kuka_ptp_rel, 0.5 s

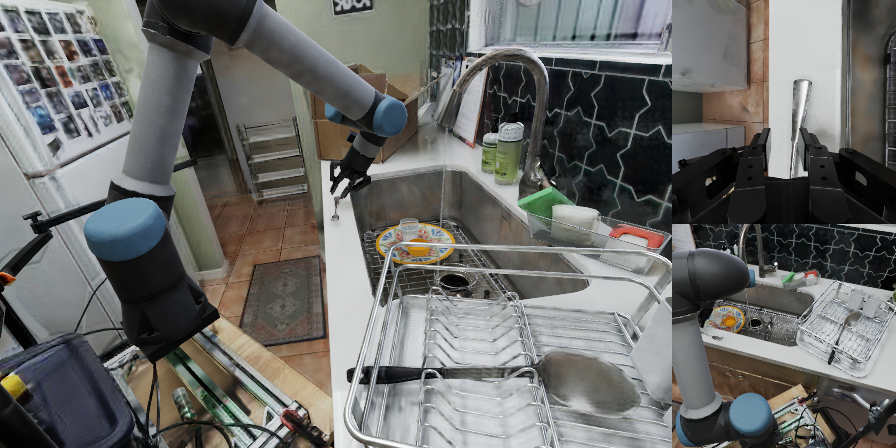R joints -201 -59 99 -104 -64 292, 564 42 294, -21 55 -81, 59 -59 -56, 25. Camera -121 -622 692, 62 63 -47, 66 -74 -13

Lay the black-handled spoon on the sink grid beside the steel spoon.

PTP_REL {A1 2.54, A2 -6.19, A3 4.06, A4 -6.47, A5 -5.71, A6 -11.90}
GRIP(25.6)
